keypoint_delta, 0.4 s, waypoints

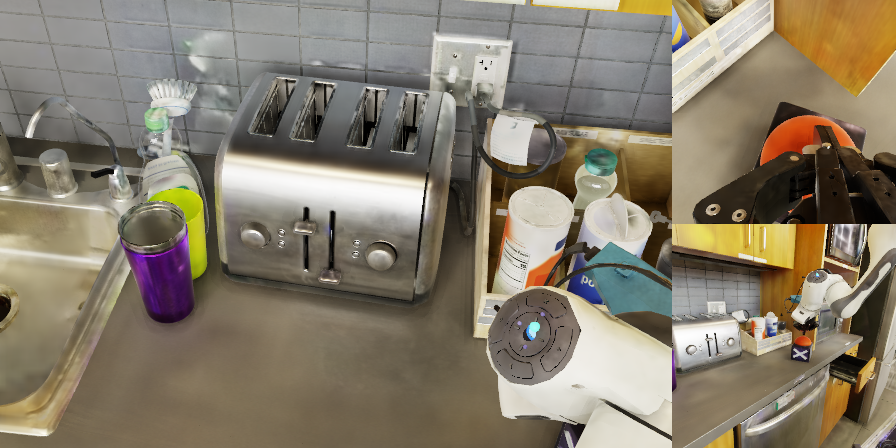R 318 679 448, 54 77 34, 56 -3 -83, 0. Camera 818, 0 69 73, 100 0 0

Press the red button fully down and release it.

R498517498495498509500499501
